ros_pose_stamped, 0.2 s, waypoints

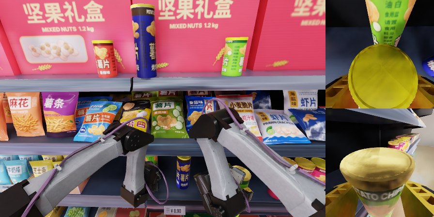R 317 -275 -141, 64 -74 -18, -76 -65 1, 69. L 429 108 -255, 84 6 -54, 5 -100 -2, 63. Camera -132 -6 385, 91 5 -40, 4 -100 -2
right_pose: {position: {x: 0.3166, y: -0.2747, z: -0.1410}, orientation: {x: 0.699, y: -0.318, z: 0.581, w: 0.268}}
right_gripper: {position: 0.0688}
left_pose: {position: {x: 0.4293, y: 0.1083, z: -0.2554}, orientation: {x: -0.877, y: -0.016, z: -0.479, w: 0.023}}
left_gripper: {position: 0.0628}

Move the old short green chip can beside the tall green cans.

right_pose: {position: {x: 0.3163, y: -0.2747, z: -0.1413}, orientation: {x: 0.701, y: -0.319, z: 0.579, w: 0.268}}
right_gripper: {position: 0.0585}
left_pose: {position: {x: 0.4396, y: 0.1001, z: -0.2549}, orientation: {x: -0.870, y: -0.035, z: -0.490, w: 0.025}}
left_gripper: {position: 0.0519}
